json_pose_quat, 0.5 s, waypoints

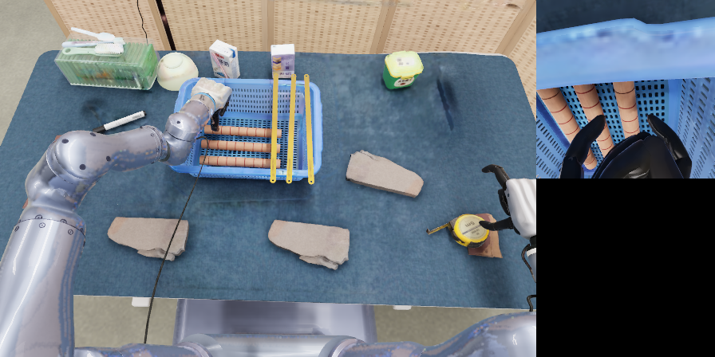R 329 -428 127, 42 54 -73, 87 -1 49, 97, tips -38 76 131, -48 156 134, -46 76 90, -56 72 72, -63 75 50. L 583 140 51, -16 -28 -95, 97 -21 -10, 43, tips 24 92 117, 47 127 136, 39 78 83, 46 78 64, 56 80 46. Camera 18 2 826, 46 1 -89, 0 -100 -2
{"right": {"position": [0.329, -0.428, 0.127], "rotation": [0.023, -0.610, -0.702, -0.368], "gripper": 0.097, "thumb": [-0.038, 0.076, 0.131], "index": [-0.048, 0.156, 0.134], "middle": [-0.046, 0.076, 0.090], "ring": [-0.056, 0.072, 0.072], "little": [-0.063, 0.075, 0.050]}, "left": {"position": [0.583, 0.140, 0.051], "rotation": [0.060, 0.764, 0.624, -0.151], "gripper": 0.043, "thumb": [0.024, 0.092, 0.117], "index": [0.047, 0.127, 0.136], "middle": [0.039, 0.078, 0.083], "ring": [0.046, 0.078, 0.064], "little": [0.056, 0.080, 0.046]}}

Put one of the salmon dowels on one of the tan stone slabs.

{"left": {"position": [0.580, 0.140, 0.018], "rotation": [0.059, 0.765, 0.624, -0.150], "gripper": 0.040}}
